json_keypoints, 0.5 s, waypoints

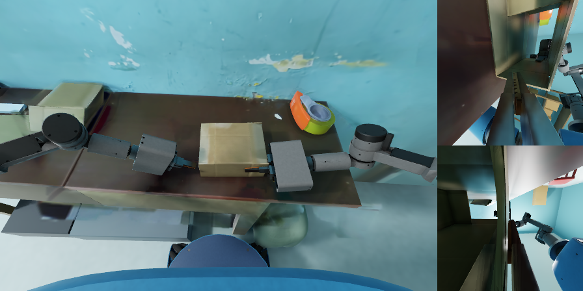R 383 -88 60, 0 98 -17, -100 0 1, 2. L 398 78 51, -1 -88 -47, -1 -47 88, 0. Base. Head 0 57. Camera 148 0 545, 54 0 -84, 0 -100 0
{"right": {"points": [383.2, -206.6, 80.3, 394.5, -88.4, 59.4, 372.1, -88.3, 59.6]}, "left": {"points": [399.0, 184.3, 107.5, 398.0, 73.5, 60.3, 398.1, 82.9, 42.6]}, "base": [0.0, 0.0, 0.000], "head": [0.000, 1.000]}

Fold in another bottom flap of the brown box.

{"right": {"points": [383.2, -206.7, 80.2, 393.5, -88.6, 59.4, 373.5, -88.5, 59.5]}, "left": {"points": [374.2, 175.0, 105.7, 373.3, 64.3, 58.5, 373.4, 73.6, 40.8]}, "head": [0.000, 0.998]}
